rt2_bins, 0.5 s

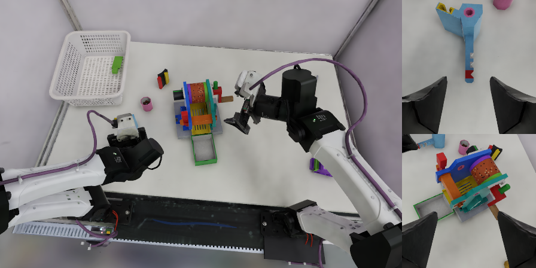R 273 -83 253, 38 85 -37, 92 -30 25, 85. L 213 230 77, 81 32 -50, 36 -93 -1, 59. Camera -122 -14 829, 46 2 -89, 7 -100 1

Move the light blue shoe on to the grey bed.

0 128 128 128 128 128 127 1 140 133 120 129 127 128 135
